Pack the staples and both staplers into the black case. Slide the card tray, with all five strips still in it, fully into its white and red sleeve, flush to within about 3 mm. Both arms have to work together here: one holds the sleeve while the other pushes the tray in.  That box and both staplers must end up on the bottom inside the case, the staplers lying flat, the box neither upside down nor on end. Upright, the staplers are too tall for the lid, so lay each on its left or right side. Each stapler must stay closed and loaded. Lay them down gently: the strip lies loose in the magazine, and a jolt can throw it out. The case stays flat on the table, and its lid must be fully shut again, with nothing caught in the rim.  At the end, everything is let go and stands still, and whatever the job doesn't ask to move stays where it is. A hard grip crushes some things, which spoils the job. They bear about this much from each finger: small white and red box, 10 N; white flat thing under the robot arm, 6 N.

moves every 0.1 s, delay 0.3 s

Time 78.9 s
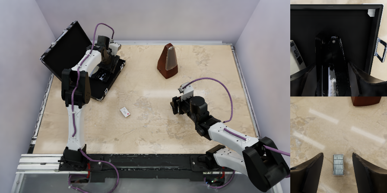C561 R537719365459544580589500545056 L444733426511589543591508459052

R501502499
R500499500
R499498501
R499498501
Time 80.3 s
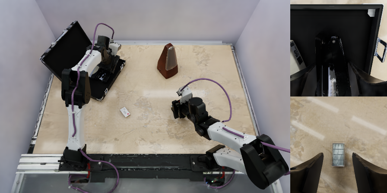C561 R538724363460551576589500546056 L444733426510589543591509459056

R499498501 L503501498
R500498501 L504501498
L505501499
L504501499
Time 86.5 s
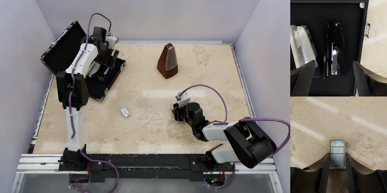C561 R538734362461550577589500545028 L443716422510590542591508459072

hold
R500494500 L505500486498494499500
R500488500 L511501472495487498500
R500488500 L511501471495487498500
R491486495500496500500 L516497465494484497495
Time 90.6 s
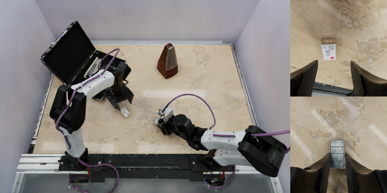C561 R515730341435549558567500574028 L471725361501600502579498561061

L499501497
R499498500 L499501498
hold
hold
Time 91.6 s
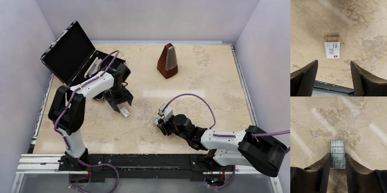C561 R515730341435550558567500575028 L470726359501600501579499561061

L502516502
L502514503
L502514503
L502514503
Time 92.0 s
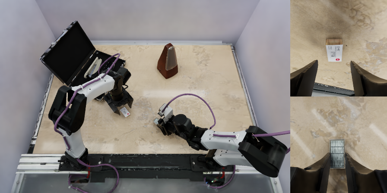C561 R515729341435550558567500575028 L470730357501600501580499561061

L501516502
L500517501
L500517501
L500517500497500502500
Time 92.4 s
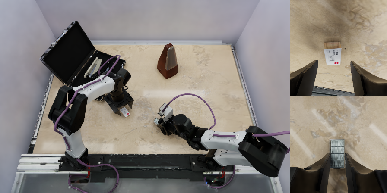C561 R515729341435550558567500575028 L471731358502600502579497561061

L499516500497500502500
L499514500497500502500
L499511500
L499510499
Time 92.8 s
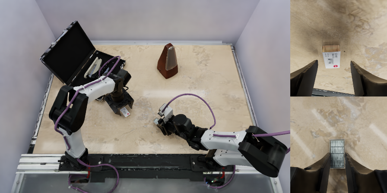C561 R515729341435550558567500575028 L471733358502600502579497561061

L499510499
L499510499
L499509499
L500505500
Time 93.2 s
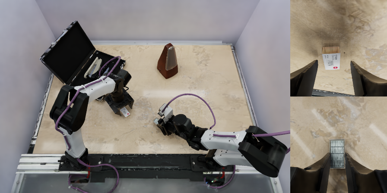C561 R515729341435550558567500575028 L471734358502600502579497561061

hold
hold
hold
L500500501501500500495
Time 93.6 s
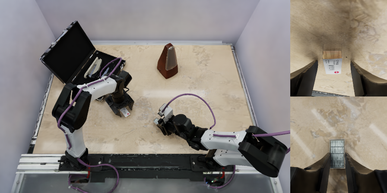C561 R515729341435550558567500575028 L471736358501600500579499561061

L500500501501500500495
L500500501501500500494
L499500500500500500494
L499500500500499500494
L499500500500499500494
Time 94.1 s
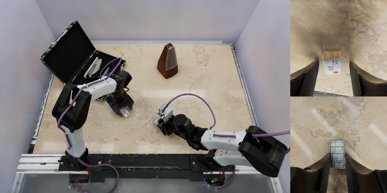C561 R515729341435550558567500575028 L471736358501600501580499561056

L499499500500500500494
L499500499500500500494
L499500500500500500494
L499500499500500500494
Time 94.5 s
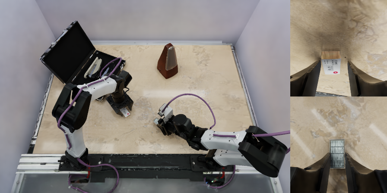C561 R515729341435550558567500575028 L471736358501600501579499561048

L499499500500500500494
L499499500500500500494
L499499500500500500494
L499499500500500500494
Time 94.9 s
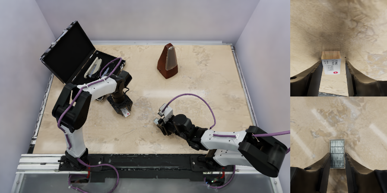C561 R515729341435550558567500575028 L471736358501600500579499561040

L500499500500500500494
L500499500500500500494
L500499500500500500495
hold
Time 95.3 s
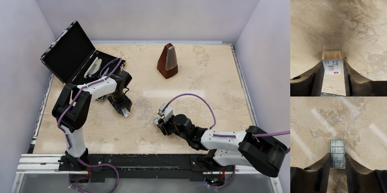C561 R515729341435550558567500575028 L471736358501600500579499561032

hold
L500499500500500500507
L500491500
L500483500
L504474500
L509464503501501500500
L525467509502503499500
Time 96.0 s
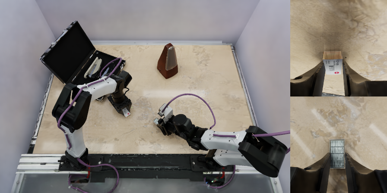C561 R515729341435550558567500575028 L470736357501600500579500561031

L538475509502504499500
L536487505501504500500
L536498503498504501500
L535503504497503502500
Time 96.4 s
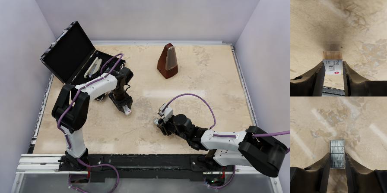C561 R515729341435550558567500575028 L476727360502600502581497559031

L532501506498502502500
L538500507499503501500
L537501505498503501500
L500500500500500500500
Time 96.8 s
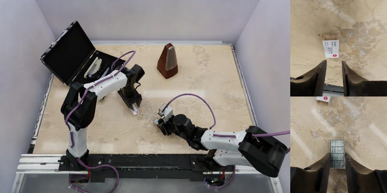C561 R515729341435550558567500575028 L488727361502600502584497554028

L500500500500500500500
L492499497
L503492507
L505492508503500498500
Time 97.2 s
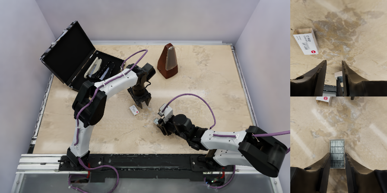C561 R515729341435550558567500575028 L493729360501600500586500551028

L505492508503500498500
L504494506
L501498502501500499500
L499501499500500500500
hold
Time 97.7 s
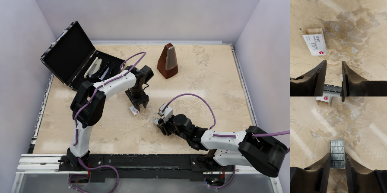C561 R515729341435550558567500575028 L492729360501600499586500552028

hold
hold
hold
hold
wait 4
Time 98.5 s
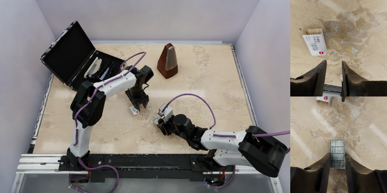C561 R515729341435550558567500575028 L492729360500600499586500552028

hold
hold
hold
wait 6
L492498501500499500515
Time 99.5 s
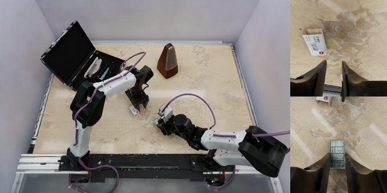C561 R515729341435550558567500575028 L492729360501600499586500552028

L486496502500497500515
L482494503500497500511
L486494504
L488496504501498500516
L489498501500499500516
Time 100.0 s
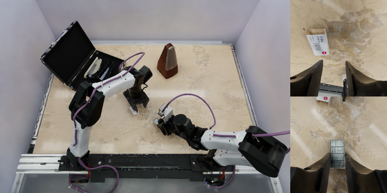C561 R515729341435550558567500575028 L489728360501600499585500553043

L488499501500499500511
L488498503
L489497504
L490497503501500500500
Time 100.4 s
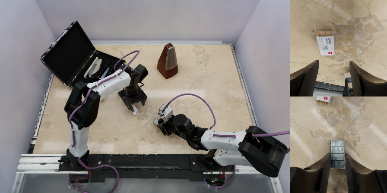C561 R515729341435550558567500575028 L486727360501600500583499556058

L492498503
L494499502
L496500502
L497501502
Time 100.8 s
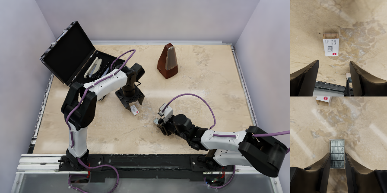C561 R515729341435550558567500575028 L483725361501600500582499557058

L497501502
L497501502
L497501501
L498501501
hold
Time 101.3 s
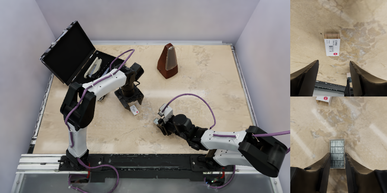C561 R515729341435550558567500575028 L483725361501600501582498557058

hold
hold
L500505500
L500509500
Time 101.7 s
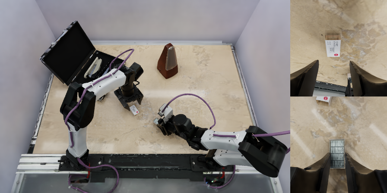C561 R515729341435550558567500575028 L483725361501600501583499556058

L500513500
L501515501499501500500
L502517502
L502519502
L501520501
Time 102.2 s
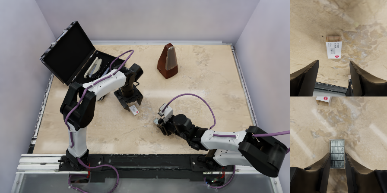C561 R515729341435550558567500575028 L482727361501600501583499556058

L500521500
L501520500
L501521500
L501520499
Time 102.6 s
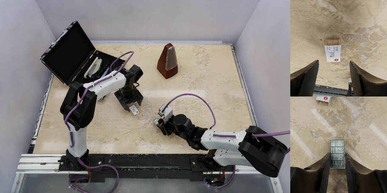C561 R515729341435550558567500575028 L482729361502600502583497556058

L501520499
L500518499
L501516499
L500514499
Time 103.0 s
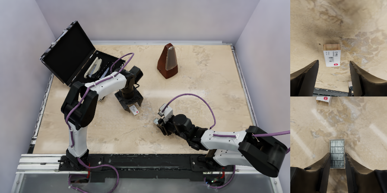C561 R515729341435550558567500575028 L482732361502600502583497556058

L500512499
L500512498
L500512498
L499512498
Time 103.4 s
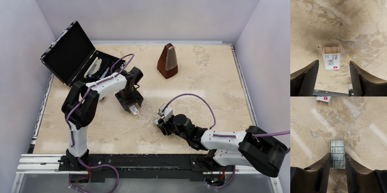C561 R515729341435550558567500575028 L483733362502600503583497555058

L500510498
L500505498
hold
hold
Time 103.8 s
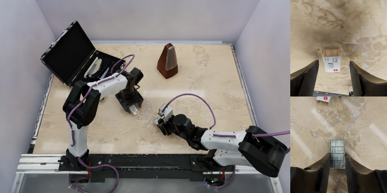C561 R515729341435550558567500575028 L482736361501600501583499556058

hold
L501499499500500499495
L501499499500500500495
L501499500500500499494
L501498500500500499494
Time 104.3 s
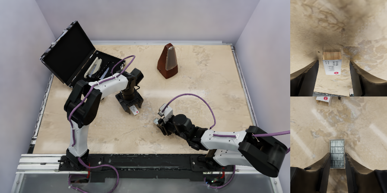C561 R515729341435550558567500575028 L482736361501600500583499556057

L501498500500500499495
L501499500501500500494
L501498500501500500494
L500499501501500500494
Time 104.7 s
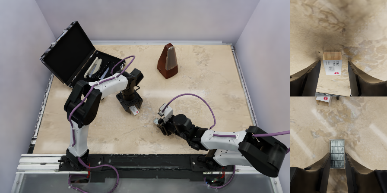C561 R515729341435550558567500575028 L482737361501600500583499556049

L500499500501500500494
L500498500501500500494
L500498500501500500494
L501498501501500500494
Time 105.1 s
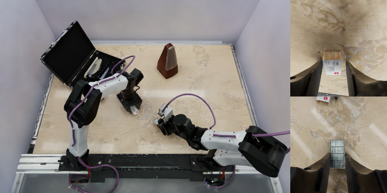C561 R515729341435550558567500575028 L482737361501600500583499556042

L501497501501500500494
L501497501501500500494
L501497501501500500494
L501498501
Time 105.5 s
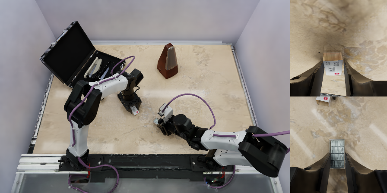C561 R515729341435550558567500575028 L482737361501600500583499556033

L500497502
L500498502
R485500501500498500500 L500499502500500500507
R470500501
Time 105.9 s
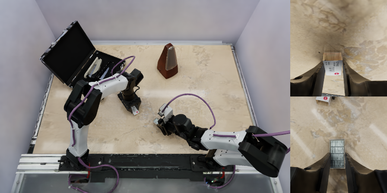C561 R515729341435550558567500575028 L482737361501600500583499556031

R471499502
R467495505501499502500 L501501501
R470492509502501504500 L500502501
R471494509501501503500 L500502501
R473497510501501503500 L500503501
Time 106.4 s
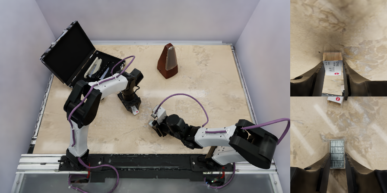C561 R507731339433552553562499579028 L482737361501600500583499556031

R479498512501502503500 L500503501
R482499512501503503500 L500504501
R486500512500503503500 L500504501
R489499513501503503500 L500504501
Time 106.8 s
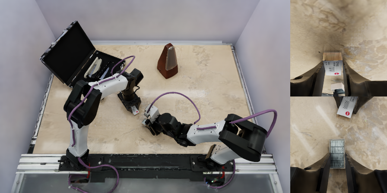C561 R499730341432552551560499580028 L482737361501600500583499556031

R491500513501503503500 L500504501
R493500512500503503500 L500504501
R495501510500503503500 L500504501
R497502508500503503500 L500504501
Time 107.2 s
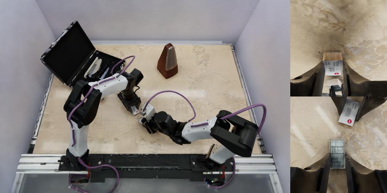C561 R495731343431551552560499580028 L482737361501600500583499556031

R498503508500503503500 L500504500
R499504507500503502500 L500504500
R499503507500503502500 L499503499
R500501506500503502500 L499503499
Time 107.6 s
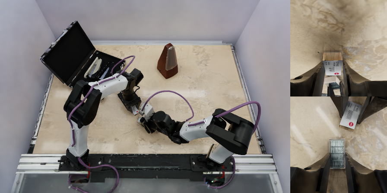C561 R494733343431551552560499580028 L483737361501600501583498556031

R500500506500503502500 L499503499
R501500506500503502500 L499502499
R501500506500503502500 L499502499
R501500506500503502500 L499502499
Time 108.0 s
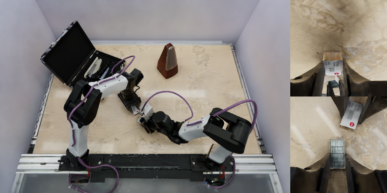C561 R494733344431551552560499580028 L483737362501600501583498556031

R501501505 L499502499
R502501504 L499502499
R501501502 L499502499
R501500501 L499502499
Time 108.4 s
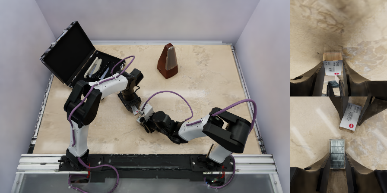C561 R494733345431550552560500580028 L483737362501600501583498556031

R501501501 L499502499
R502501500 L499502499
L499502499
L499502499
